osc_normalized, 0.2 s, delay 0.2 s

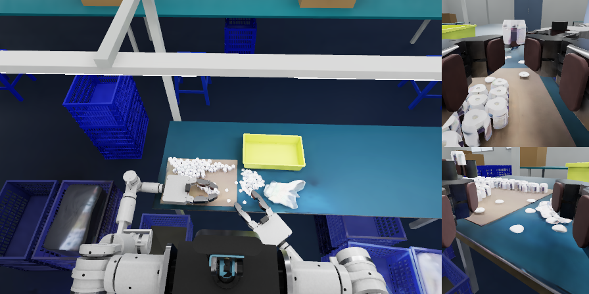R 427 -88 48, 79 61 -3, 61 -79 -5, 101. L 451 61 71, -3 -100 -1, -100 3 -3, 25. Camera -89 2 1332, 55 3 -83, 4 -100 -1

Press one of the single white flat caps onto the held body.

[0.004, -0.001, -0.012, -0.002, -0.010, 0.011, -0.29, 0.000, 0.000, 0.000, 0.000, 0.000, 0.000, 0.51]
